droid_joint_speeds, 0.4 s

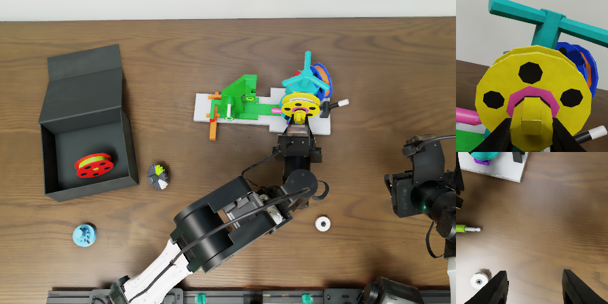R joints -16 52 50 -56 -17 -22, 234 -271 211, 56 12 -82, 19 -98 -1, 38. L joints -58 133 60 74 -51 -14, 390 -108 130, 99 -11 2, -11 -96 25, 24. Camera 42 40 915, 33 2 -94, 0 -100 -2

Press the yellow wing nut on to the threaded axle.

[0.00, 0.00, 0.00, 0.00, 0.00, 0.00, 0.58, 0.01, 0.01, 0.00, 0.03, 0.02, 0.73, 1.00]
